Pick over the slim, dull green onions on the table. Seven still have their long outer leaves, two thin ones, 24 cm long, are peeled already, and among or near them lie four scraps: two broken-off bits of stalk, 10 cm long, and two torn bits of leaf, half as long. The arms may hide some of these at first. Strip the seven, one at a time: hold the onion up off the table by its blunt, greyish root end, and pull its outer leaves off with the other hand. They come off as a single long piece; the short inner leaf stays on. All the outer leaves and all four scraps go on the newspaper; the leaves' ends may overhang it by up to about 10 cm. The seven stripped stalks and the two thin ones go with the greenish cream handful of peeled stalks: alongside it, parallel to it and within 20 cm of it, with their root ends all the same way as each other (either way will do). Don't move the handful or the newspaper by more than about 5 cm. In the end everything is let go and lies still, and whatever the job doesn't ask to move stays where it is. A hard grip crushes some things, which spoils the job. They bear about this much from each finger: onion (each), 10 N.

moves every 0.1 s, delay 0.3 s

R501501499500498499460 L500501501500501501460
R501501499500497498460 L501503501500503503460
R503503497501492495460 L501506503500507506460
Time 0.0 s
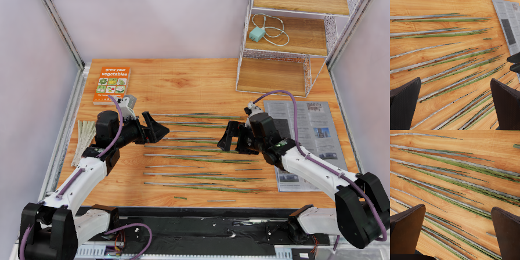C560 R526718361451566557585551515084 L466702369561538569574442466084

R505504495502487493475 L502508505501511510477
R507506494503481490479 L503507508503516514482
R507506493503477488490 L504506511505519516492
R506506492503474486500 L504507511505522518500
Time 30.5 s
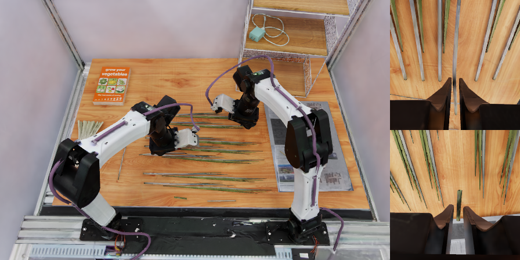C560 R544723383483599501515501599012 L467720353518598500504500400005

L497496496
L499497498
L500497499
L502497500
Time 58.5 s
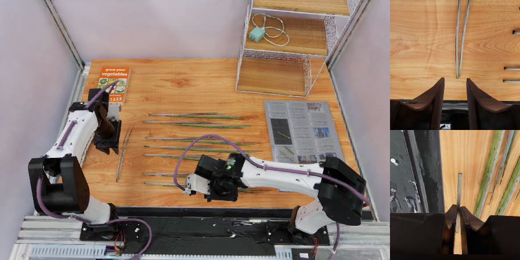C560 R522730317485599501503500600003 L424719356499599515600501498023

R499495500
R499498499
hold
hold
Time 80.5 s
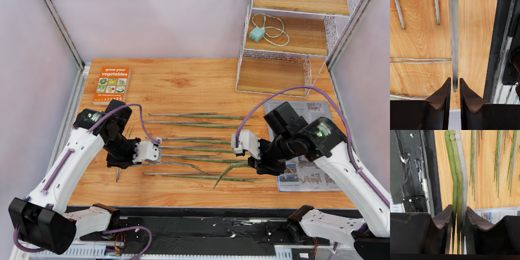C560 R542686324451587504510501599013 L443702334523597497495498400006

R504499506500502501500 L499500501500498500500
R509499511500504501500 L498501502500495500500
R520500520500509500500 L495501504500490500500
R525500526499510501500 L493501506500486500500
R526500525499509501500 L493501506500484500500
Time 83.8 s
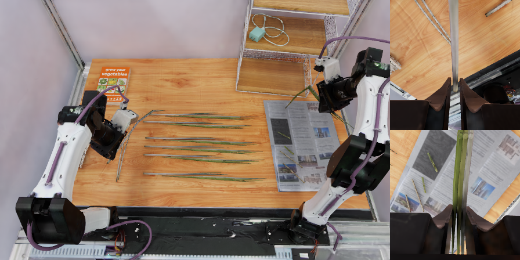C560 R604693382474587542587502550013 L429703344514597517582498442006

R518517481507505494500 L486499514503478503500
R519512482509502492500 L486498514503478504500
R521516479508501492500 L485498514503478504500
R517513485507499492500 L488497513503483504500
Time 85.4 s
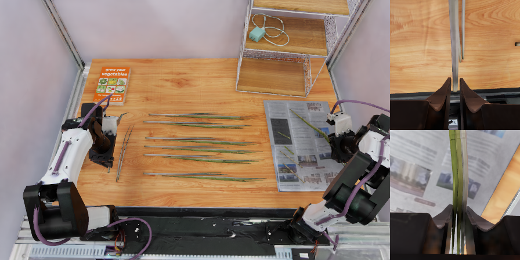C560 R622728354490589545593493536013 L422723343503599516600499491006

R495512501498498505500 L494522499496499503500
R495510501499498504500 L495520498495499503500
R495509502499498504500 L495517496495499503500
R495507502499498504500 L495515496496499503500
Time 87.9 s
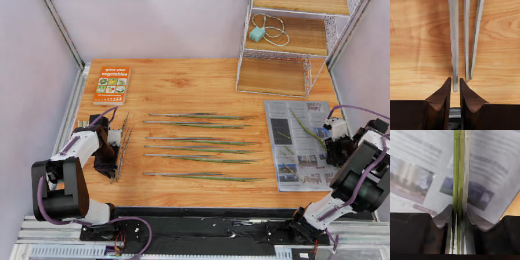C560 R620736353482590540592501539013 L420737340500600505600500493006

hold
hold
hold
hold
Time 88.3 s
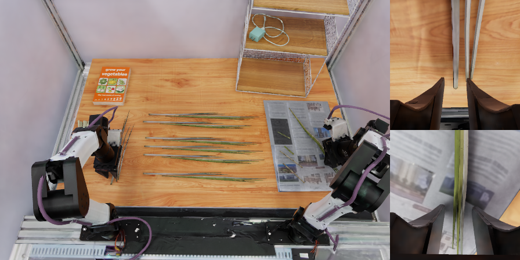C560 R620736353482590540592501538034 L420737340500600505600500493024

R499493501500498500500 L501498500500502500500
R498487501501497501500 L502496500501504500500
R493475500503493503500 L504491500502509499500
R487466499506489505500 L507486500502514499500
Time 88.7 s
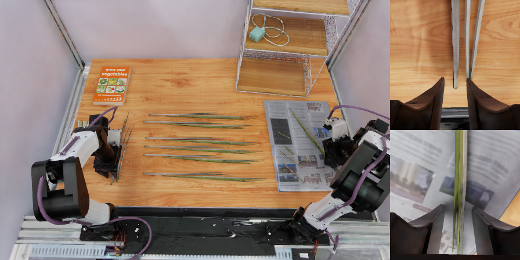C560 R620736353482590540592502539034 L420737340500600505600500493024

R475462496508485506512 L509481501503519498500
R464461494509482507512 L512476502504522498500
R461467493508483507509 L511476504504521498500
R455476493507483508500 L512476506505520498500
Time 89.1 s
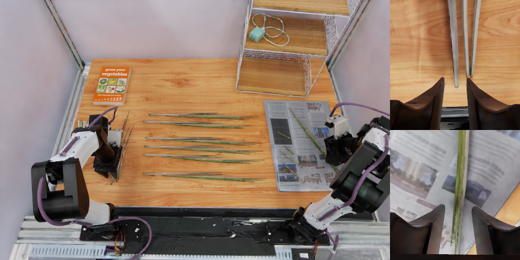C560 R620730354477588541590503544036 L420736340501600505599500487024

R450484493507483508500 L512478505505520497500
R444488493507482508500 L514479504505520497500
R453494492505486507500 L512482504504516497500
R452497489504487508500 L513484505504516498500
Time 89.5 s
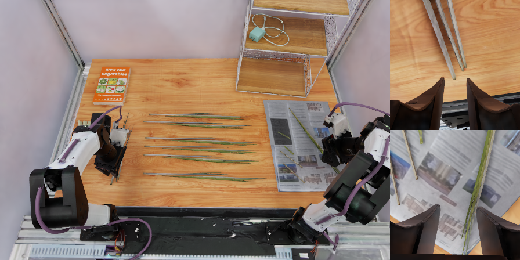C560 R611721352467584543583503556046 L423732340503600507595499470024

R451499489504487508500 L515486506504517498500
R444499488505486509500 L517486506505519498500
R451498489504488508500 L516486506505516497500
R453497490505488508500 L516487507506516497500
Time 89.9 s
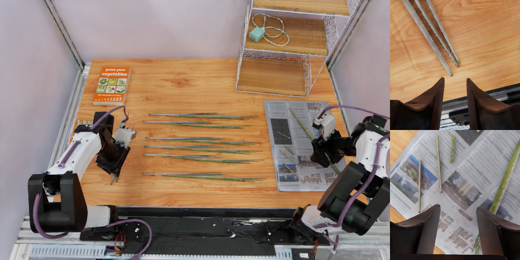C560 R600718351458579544574502568046 L425730340506600507590498456024

R452499489504488509500 L517488507506516497500
R446500488504486509500 L520489507506518497500
R454500490504489508500 L518490507505516497500
R455498491504490508500 L518491507505516497500
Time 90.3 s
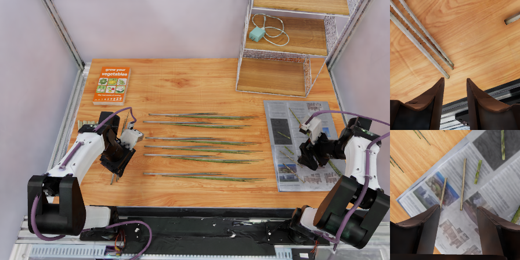C560 R585717349447574541563502578046 L429729340508599508582498442024

R455498492505490509500 L519491508506516497500
R449499491505488509500 L521491508506518496500
R457499493504491509500 L519491508506515496500
R458499494504491509500 L519491509506515496500
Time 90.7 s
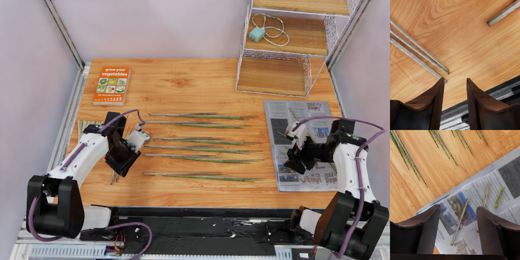C560 R574716346439570537553501585046 L433729340511599508574497432024

R457499495504492509500 L520491509507516496500
R450500493505489509500 L523492509507519496500
R459500494504492508500 L520492509507516496500
R460500496504492508500 L520493509507516495500
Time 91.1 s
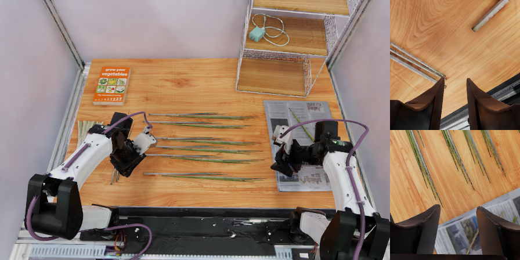C560 R561715344431565532541499591046 L437729340513599507564497423024

R459501498504492508500 L520494509506516495500
R451503495505489509500 L522496508506518495500
R460502496505492508500 L520496507505516496500
R461502499506493508500 L521499507505517496500
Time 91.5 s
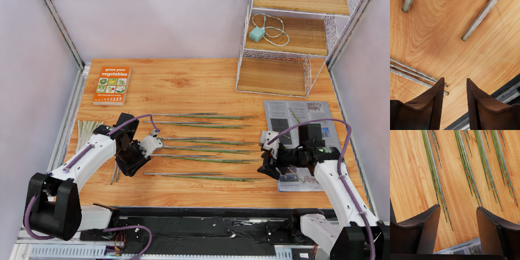C560 R547715341423559525529497596046 L441729341516598508550499414024

R462502501507493508500 L520501506505518496500
R459504499507492507500 L521503505505518496500
R468505501505494506500 L518503504504515496500
R474504503504497505500 L519505502503516496500
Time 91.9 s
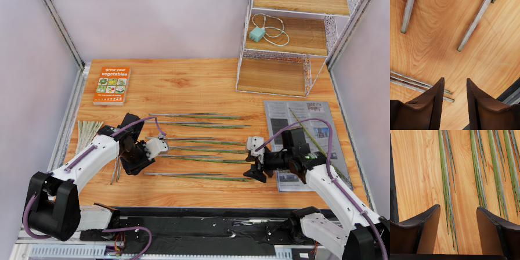C560 R535716338417553517517494598046 L445729342519598509537501407024

R478504505505498504500 L519506502503517496500
R479505503504498503500 L520507502503518496500
R483505502503499502500 L518506501502516497500
R490505503503501502500 L517504502503515497500
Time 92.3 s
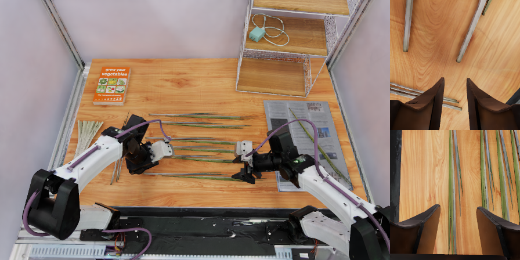C560 R526717337413548511508491599046 L449730343522597509524503403024

R494504503502502501500 L516504502502514496500
R496505502 L516504501502513496500
R496505501 L516504501502513496500
R497506501 L516504500502513497500
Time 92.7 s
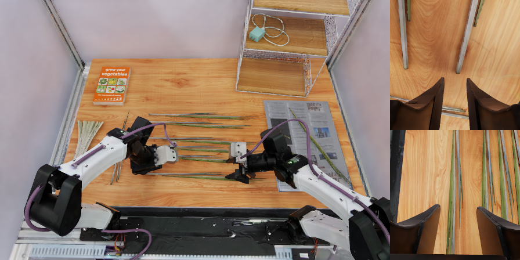C560 R522717337412546509505489599046 L452732343523597507513504401024

R498506501 L516503500502513497500
R498506501 L513502500502509497500
R498506501 L510501499501507497500
R499506501 L508500499501504497500
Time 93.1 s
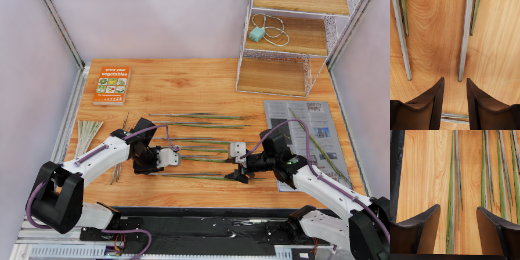C560 R521717337412546510505489599046 L454733344525597506503506400024

R500504501 L508499499500504497500
R500501502 L507499498500503497500
L507499498500503497500
L506499499500502498500
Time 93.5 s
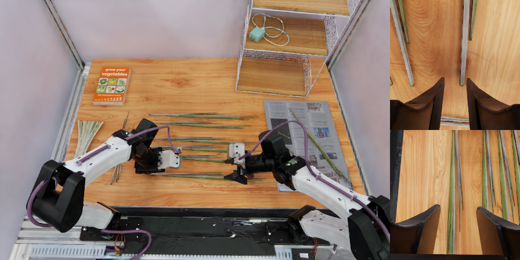C560 R521718337412546511506489599046 L455734344526596506498507400024

L505499499
L503499500
hold
hold
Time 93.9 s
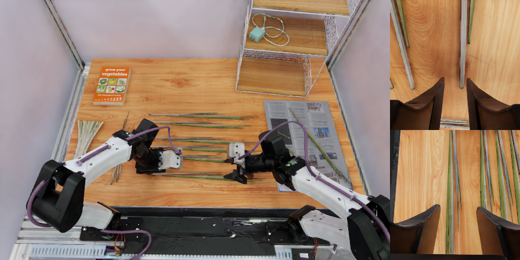C560 R521718338412546512507488599046 L457734344528596505496506400024

hold
L499502500499500501500
L498505500498500502500
L497507500498500502500
L497508499497500503500
L497508499497500503500
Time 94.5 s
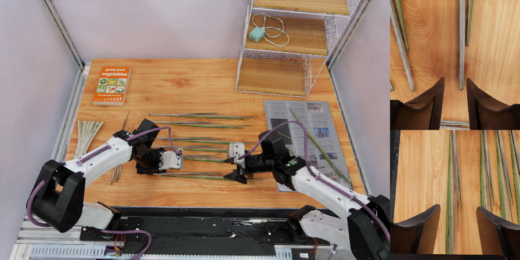C560 R521718338412546512507488599046 L457734344528596505496506400024

L497508498497500503500
L497508498497500503500
L497508498497500503500
L496508498497500503500
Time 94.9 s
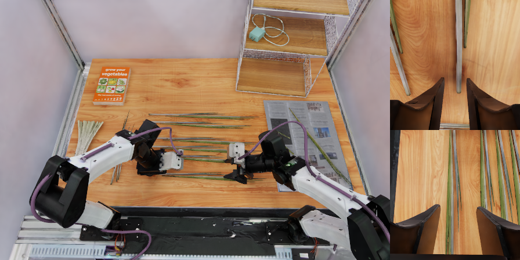C560 R521718338412546512507488599046 L457737343526597501496503400024

L496508497496500503500
L496508496496500503500
L496508496496500503500
L500500500500500500500
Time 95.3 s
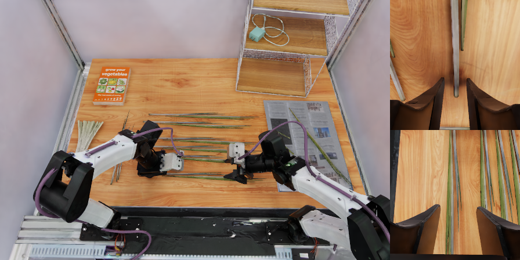C560 R521718338412546512507488599046 L456739342524597498496499400024

hold
L500499500
hold
L499500499500500500483
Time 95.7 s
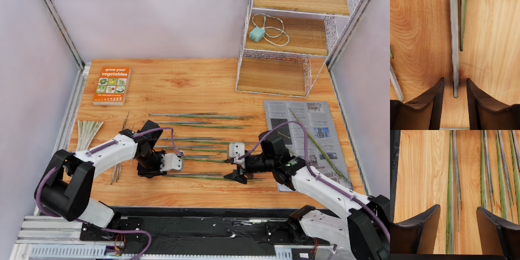C560 R521718338412546512507489599046 L456739342524597498496499400024

L499501499499500500483
L499501499499500501488
L499501499
L499491499
L499480499500500500500
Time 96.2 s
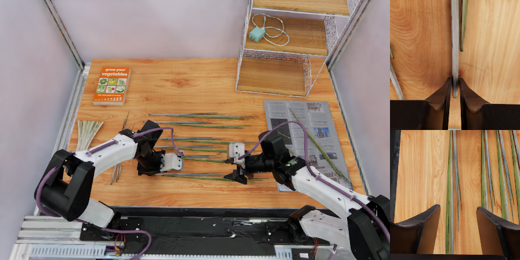C560 R521718337412546512507489599046 L457739342524597498496499400006

L498456500
L499434501
L497419501
L492417495
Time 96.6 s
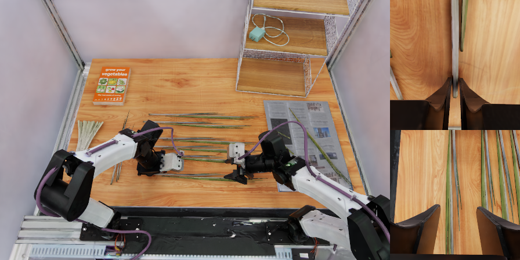C560 R521718337412546512507489599046 L456738342524597497496498400006

L487436487495500503500
L484454484493500504500
L485476484493499504500
L487487487494499503500
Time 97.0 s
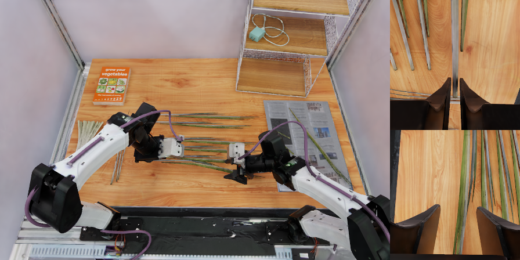C560 R521718337412546512507489599046 L459715346527596503495505400006

L491492491496499502500
L494493495
L496493498
L497493500
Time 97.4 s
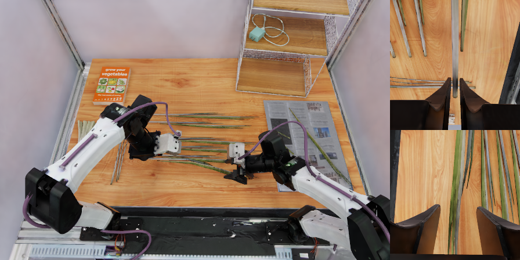C560 R521718337412546512507489599046 L456708343525597498495499400006

L497493501
L498495500
L499498499
hold
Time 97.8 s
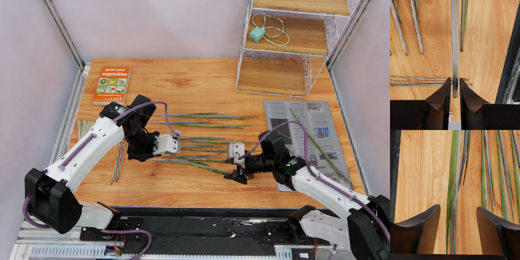C560 R521718337412546512507489599046 L455706342524597497495498400006

hold
hold
hold
hold
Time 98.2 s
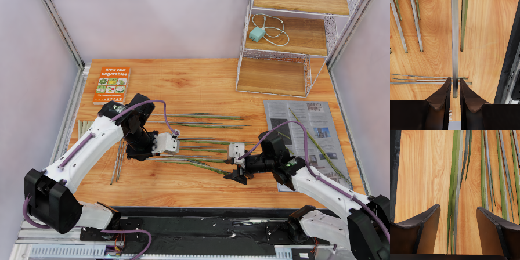C560 R521718337412546512507489599046 L455706342524597497496498400006

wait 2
R501509499497500498500
R501519498493500495500
R503528496490501493500
R504532495489501492500
R504523497492501494500
R503516498495502495500
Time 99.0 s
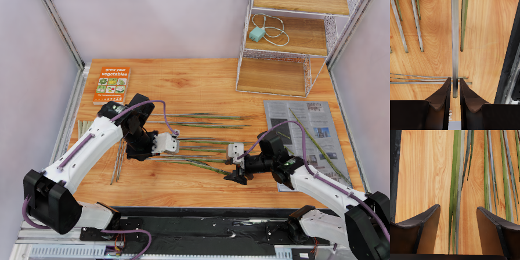C560 R521722337413549509507493600046 L455706342524597497496498400006

R502508500498502497465
R502503501500502498465
R503503502500502498474
R503503503500502498500
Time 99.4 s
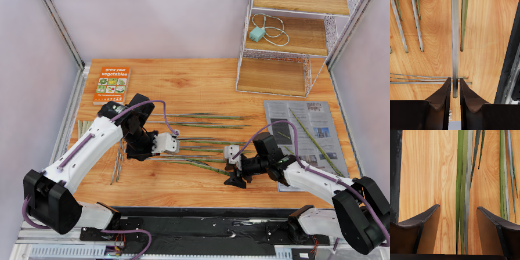C560 R521728335416554504506502600037 L455706342524597497496498400006

R503503503500502498500
R503503503500502498500
R503503502
R502502502
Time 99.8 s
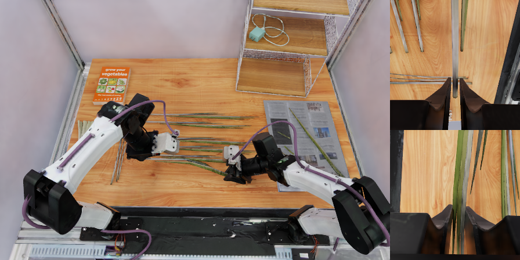C560 R521728335416554504506502600013 L455706342524597497496498400006

R503498501500502497500
R503493500499501495500 L499500500
R505482499499501490500 L498500500
R506471498500501485500 L497500500
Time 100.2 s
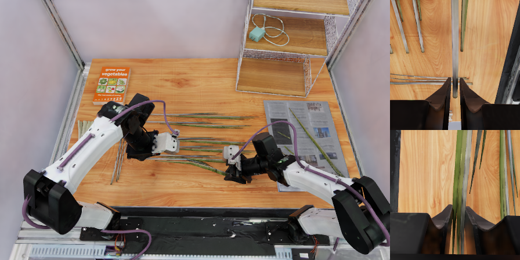C560 R522729335417555505507501600013 L455706342524597498496499400006

R509463496500500480500 L496500500
R512461495500500477500 L495500500
R520470492498500476500 L492500499
R529482489496501476500 L490500499
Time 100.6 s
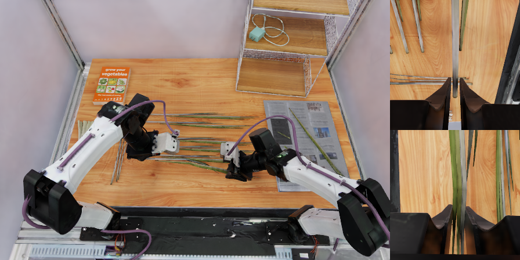C560 R522722337424565506509501600013 L455706343524597498496499400006

R537494487495501479500 L486500499
R540501486495500482500 L484500499
R541502488496499486500 L482500497
R541499491497499489500 L482500496
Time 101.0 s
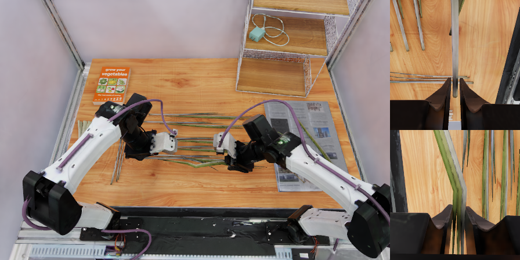C560 R526711337437577508511499599013 L453706343525597498496499400006

R539490495500499493500 L482499496
R536483495501498495500 L483498496
R530471494502497497500 L484496496
R526462494501496498500 L485494495
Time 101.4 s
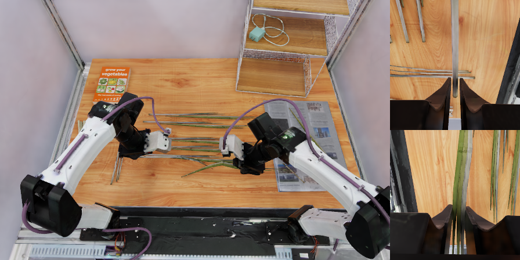C560 R535713335447585504512503599013 L448706344525597499497500400006

R520463493500496498500 L488493495
R520462494499498499500 L489491496499501500500
R521464494497500499500 L490489498500499499500
R521466495497501500500 L490487500501497499500
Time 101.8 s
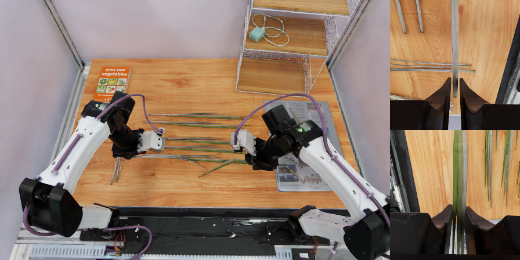C560 R545702336450586507512499599013 L443705344524597498497499400006

R524471503496506500500 L490488502502492499500
R527479508496509501500 L490489503502488498500
R525485510495510502500 L491491502502487498500
R526492516496511503500 L491493503502484498500
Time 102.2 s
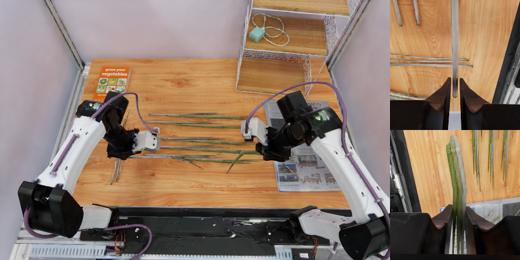C560 R550692338451587511516497599013 L440704343524597498499498400006

R525495519497512503500 L492494504502482498500
R525497522498513504500 L492496505502481498500
R526498525499514504500 L492498506502479498500
R527499527500515504500 L491499506502478498500
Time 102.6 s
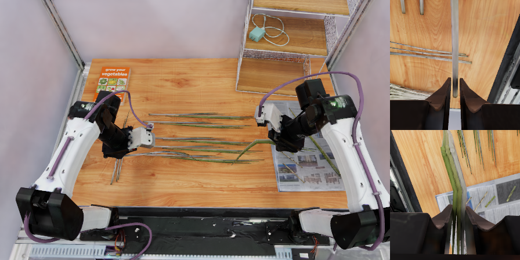C560 R560687344455588515530499595013 L437703343525597503510500401006

R526499528501515504500 L491501505502478498500
R526499532502516504500 L490501505502478498500
R527498535503517504500 L490501505502478498500
R527497536503517504500 L490500506502478499500
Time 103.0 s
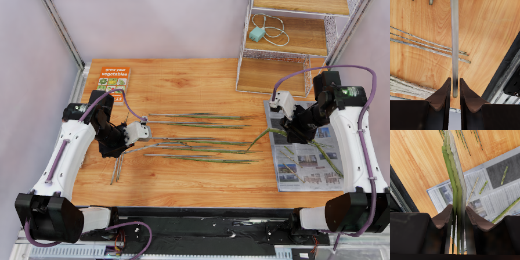C560 R571688353458589521548502588013 L434702345525596510530503405006

R529498537503518504500 L490500506502478499500
R530498537503519503500 L489500507503477499500
R529499536503519503500 L488501507503478500500
R531498536503520502500 L486501507503477500500
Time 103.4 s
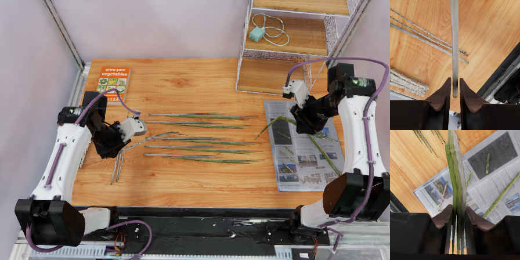C560 R580689361461588527560502580013 L432702345525596516545503411006

R533498537503521501500 L486500508503477501500
R534498536503521500500 L486500508503477501500
R537502535503522500500 L485500508503476501500
R538506533502523500500 L483500509503474500500
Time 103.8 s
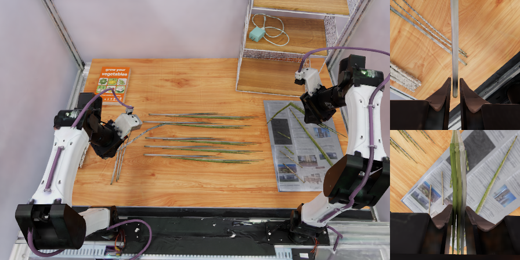C560 R588689371465588534573503569013 L430703346523595522561504421006

R531505526502519500500 L485500508503477500500
R527514514503517499500 L484500509504475500500
R524523504503515499500 L484500509504474501500
R522530490504512498500 L482500509504473501500
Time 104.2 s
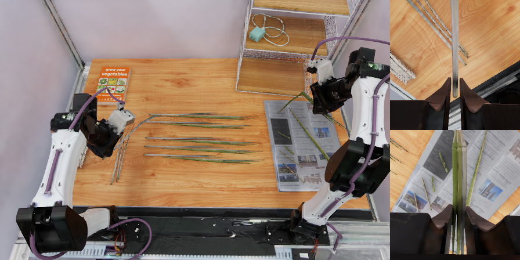C560 R600692381474588540586503551013 L426703347518594528577504437006

R521531479504510497500 L482499510504473501500
R519524477507507495500 L483500510504475501500
R519517476510505493500 L484500509504476501500
R520517477511502492500 L484500509504477501500
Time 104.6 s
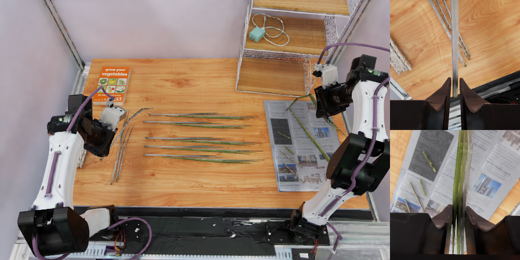C560 R604702379477589539591505542013 L423703348513594533588504452006

R522519475510501492500 L484499509504478501500
R519514482509499492500 L486498509504482501500
R519516483508498492500 L487504506504484502500
R519518482508497492500 L488511504504484502500
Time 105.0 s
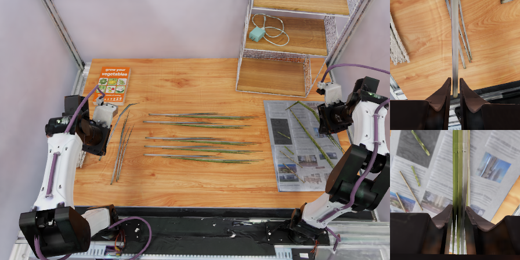C560 R608710369483589543593501536013 L420704349508593536595504470006

R521523476507498492500 L488516502503484502500
R517516481506498494500 L489510505504487502500
R513515487505497496500 L490517504504490503500
R509516492504496498500 L492527502505492503500
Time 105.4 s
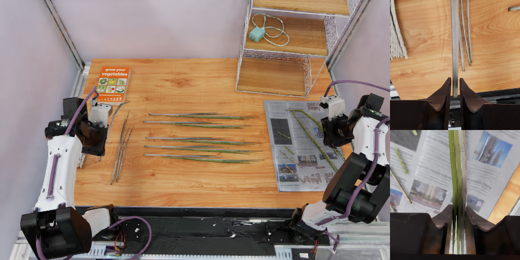C560 R613717361487588545594496535013 L419707348504593537598503482006

R507523489503496499500 L493537497504493503500
R503526489500497503500 L493539497502494503500
R499525493499497504500 L492534501502495503500
R496521499499497505500 L492529504502495503500
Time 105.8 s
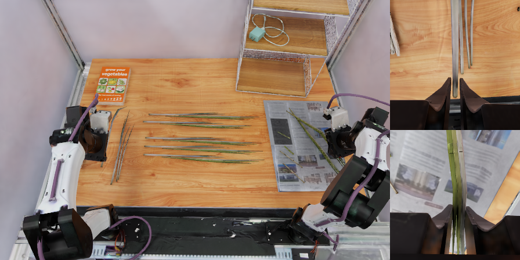C560 R618723356490589545594492535013 L419715346502593537599502488006

R495518499499497505500 L492523506502495503500
R494515499500498505500 L493519506500496502500
R494512499500498505500 L493516505498496502500
R494510499501498504500 L493515504497496502500
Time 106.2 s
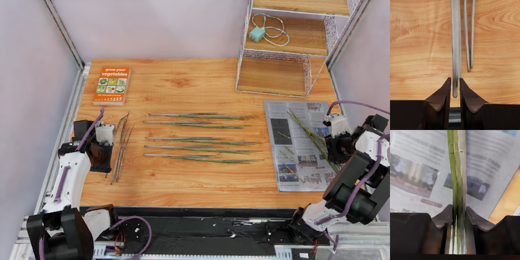C560 R619730353488590541593496535013 L419727341502594534599501490006

R494509499501498504500 L494513502497496502500
R494508499501498504500 L494512502497496502500
R494508499501498504500 L494509502497497502500
R494507499501498504500 L494509501497497502500
